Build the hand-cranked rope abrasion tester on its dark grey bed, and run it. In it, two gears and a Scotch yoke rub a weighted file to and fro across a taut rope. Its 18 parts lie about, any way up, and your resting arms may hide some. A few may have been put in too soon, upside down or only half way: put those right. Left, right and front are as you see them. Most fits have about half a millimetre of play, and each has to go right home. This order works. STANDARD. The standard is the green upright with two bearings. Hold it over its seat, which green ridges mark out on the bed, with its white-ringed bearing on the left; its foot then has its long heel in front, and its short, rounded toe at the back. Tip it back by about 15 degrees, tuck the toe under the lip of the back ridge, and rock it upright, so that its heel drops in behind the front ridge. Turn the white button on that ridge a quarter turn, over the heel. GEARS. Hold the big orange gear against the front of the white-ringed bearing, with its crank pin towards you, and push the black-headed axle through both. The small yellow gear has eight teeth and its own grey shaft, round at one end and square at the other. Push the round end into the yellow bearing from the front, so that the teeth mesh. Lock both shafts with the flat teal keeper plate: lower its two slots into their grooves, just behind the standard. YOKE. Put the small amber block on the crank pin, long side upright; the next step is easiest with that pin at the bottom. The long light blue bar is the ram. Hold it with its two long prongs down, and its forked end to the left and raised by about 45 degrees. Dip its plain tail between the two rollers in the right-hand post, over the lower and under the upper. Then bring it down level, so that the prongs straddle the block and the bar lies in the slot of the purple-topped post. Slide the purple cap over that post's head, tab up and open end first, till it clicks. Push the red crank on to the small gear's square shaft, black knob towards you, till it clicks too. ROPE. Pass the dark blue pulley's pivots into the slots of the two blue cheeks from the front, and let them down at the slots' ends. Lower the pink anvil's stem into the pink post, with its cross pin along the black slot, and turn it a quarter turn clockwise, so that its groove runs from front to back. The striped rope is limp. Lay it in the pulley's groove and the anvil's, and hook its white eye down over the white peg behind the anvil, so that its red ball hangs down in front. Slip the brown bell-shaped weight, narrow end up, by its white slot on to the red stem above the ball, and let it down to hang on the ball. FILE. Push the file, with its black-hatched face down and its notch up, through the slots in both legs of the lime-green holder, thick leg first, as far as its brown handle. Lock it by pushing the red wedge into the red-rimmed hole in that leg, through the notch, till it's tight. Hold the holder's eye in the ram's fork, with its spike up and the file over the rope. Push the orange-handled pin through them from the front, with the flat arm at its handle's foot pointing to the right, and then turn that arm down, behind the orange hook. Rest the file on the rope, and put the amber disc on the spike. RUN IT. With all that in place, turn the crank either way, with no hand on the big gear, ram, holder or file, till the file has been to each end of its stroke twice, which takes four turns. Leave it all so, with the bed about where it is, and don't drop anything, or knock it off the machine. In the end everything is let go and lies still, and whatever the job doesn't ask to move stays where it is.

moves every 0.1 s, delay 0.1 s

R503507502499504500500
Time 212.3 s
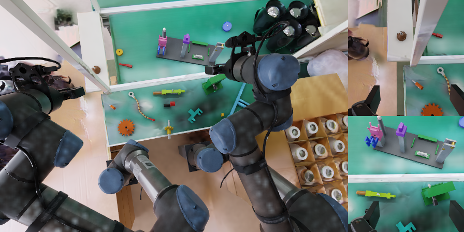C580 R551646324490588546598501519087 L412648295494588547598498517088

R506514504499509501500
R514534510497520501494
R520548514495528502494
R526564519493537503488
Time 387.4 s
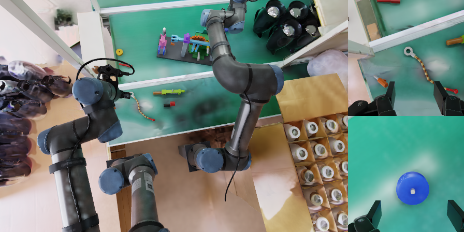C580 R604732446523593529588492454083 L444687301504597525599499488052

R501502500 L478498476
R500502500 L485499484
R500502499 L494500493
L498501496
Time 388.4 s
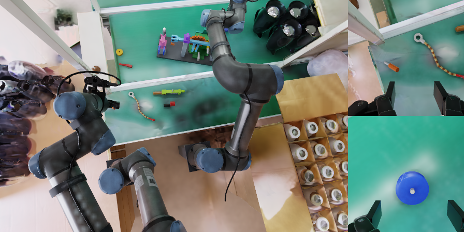C580 R605732446523593529588493453083 L437686294504597525599499488052

R507527507501503506500
R509534510501503507500
R508533510501502505500
R506526509
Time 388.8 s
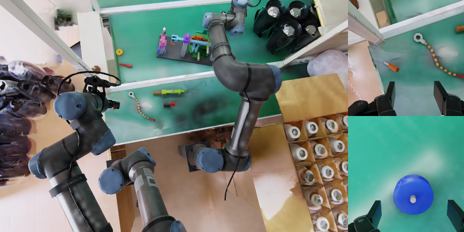C580 R607744449517594529587500450083 L437686293504597525599499488052

R503515506
R502511504
R501504502
R500502501
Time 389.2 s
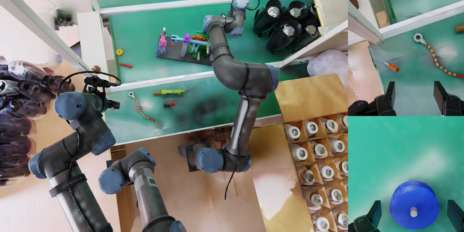C580 R608748450517594529587500450083 L437686293504597525599499488052

R500499501500500500460
R500500501500500500460
R500500500500500500460
R500500500500500500460
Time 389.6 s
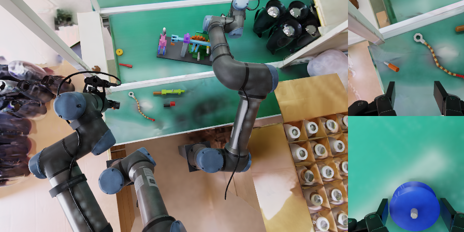C580 R608748450517594529587500450061 L437686293504597525599499488052

R500499500500500500460
R500499500500500500460
R500499500500500500460
hold
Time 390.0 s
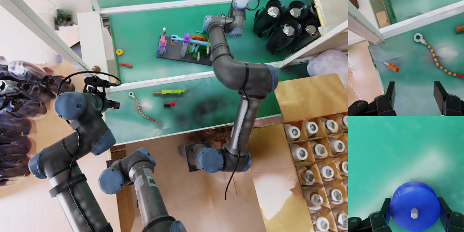C580 R608748450517594529587500450061 L437686293504597525599499488052

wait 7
R500492500
R500485500
R497470498
R494460496500501500490
R480454484498503502490
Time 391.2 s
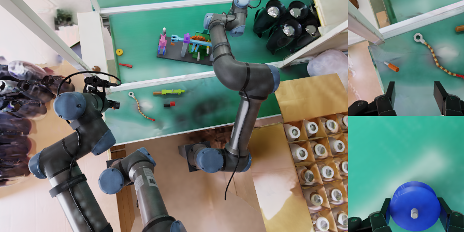C580 R608739449517594529587500450061 L437686293504597525599499488052

R469456474495505503490
R458455464494507505490
R455453462493508505490
R452453459493509505490
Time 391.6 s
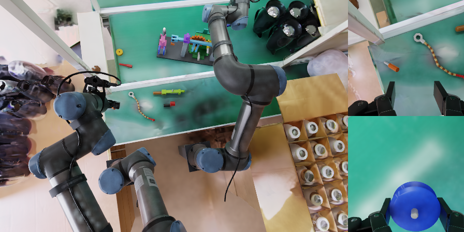C580 R595723438514597521582500443061 L437686293504597525599499488052

R451453459493508505490
R451458454493509504490
R451462451492509503490
R451470446491510501490
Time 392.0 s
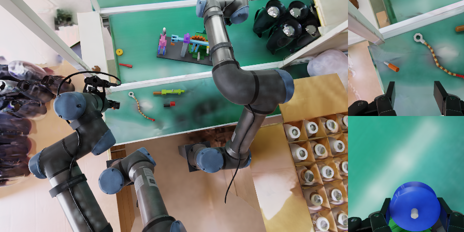C580 R577707422511599510575498434061 L437686293504597525599499488052

R452475444490509499490
R453481440490510498490
R453483439490510498490
R453486438490510497490
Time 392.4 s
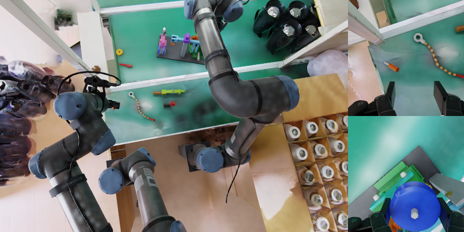C580 R561699400513599496566488426061 L437686293504597525599499488052

R453488437489510496490
R455496436489510493490
R457503435490510490490
R460513434490509486490
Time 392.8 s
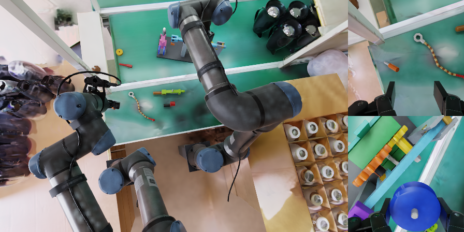C580 R544697377520596481555473421061 L437686293504597525599499488052

R463519435490508484490
R467523438490507483490
R468523441491506483490
R474519451493505486490
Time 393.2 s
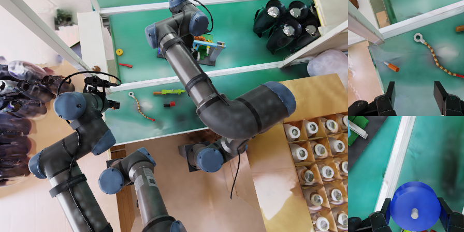C580 R532704354537587467540453421061 L437686293504597525599499488052

R478517459494505488490
R486512473496503492490
R490509482497502494490
R496505492
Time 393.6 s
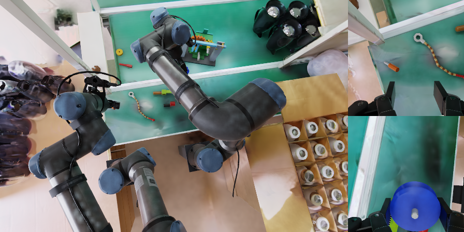C580 R526708343545581461531445422061 L437686293504597525599499488052

R498503497
hold
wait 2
L506502504502498500500
L513504507504496501500
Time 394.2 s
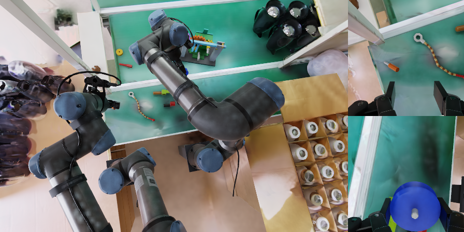C580 R525709341546580460530444422061 L438686294504597526599499488052

L530511517508490502500
L542515524510485503500
L557521532514480504500
L562523535515478505500
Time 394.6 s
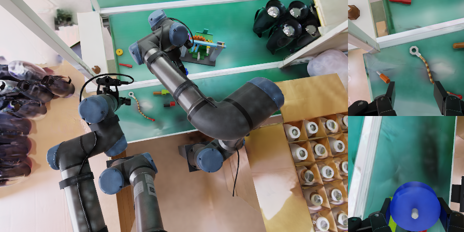C580 R525709341546579460530444423061 L451691302495593538600504505052

L568522536517477504500
L570518535518477502500
L573507529521480499500
L575498525523482497500
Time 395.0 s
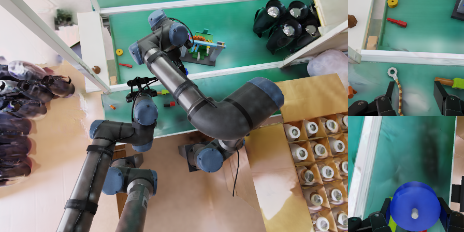C580 R525709341546580460530444423061 L473697313480583552595504531052

L575485520524486495500
L575479518523488494500
L566473517519492496500
L558472517516495498500
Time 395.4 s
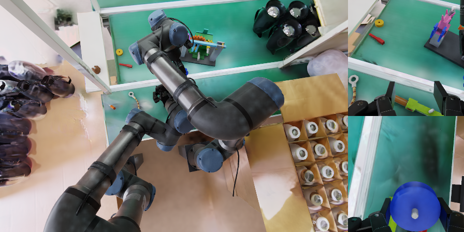C580 R525709341546580460530444423061 L503691322473565571587485547052

L541477516511497499513
L532483515508498499513
L518495513504498498523
L513503511503498498511
